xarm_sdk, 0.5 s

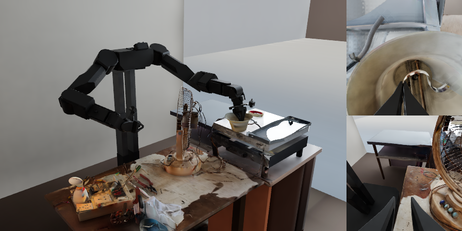R 327 -187 223, -18 92 -34, 98 19 0, 24. L 698 248 254, 33 1 -95, 2 -100 0, 2. Camera 1717 -1164 904, -70 62 -34, 66 75 0
right.set_servo_cartesian([327.4, -186.9, 222.5, 179.3, -69.9, 101.5])
right.set_gripper_position(200)
left.set_servo_cartesian([698.4, 248.2, 253.6, -180.0, -19.0, 1.0])
left.set_gripper_position(14)

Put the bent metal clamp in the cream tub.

right.set_servo_cartesian([327.3, -186.6, 222.6, 179.3, -69.8, 101.5])
right.set_gripper_position(202)
left.set_servo_cartesian([701.4, 248.0, 260.8, -180.2, -19.6, 1.1])
left.set_gripper_position(0)
